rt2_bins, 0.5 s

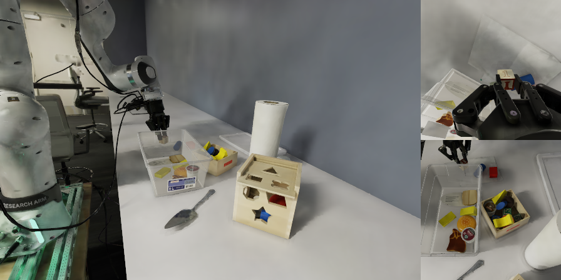R 411 264 67, 17 -21 -96, 80 60 1, 30. Camera 205 -629 374, 43 84 -33, 90 -44 5

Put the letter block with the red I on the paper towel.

0 128 128 114 128 128 128 255
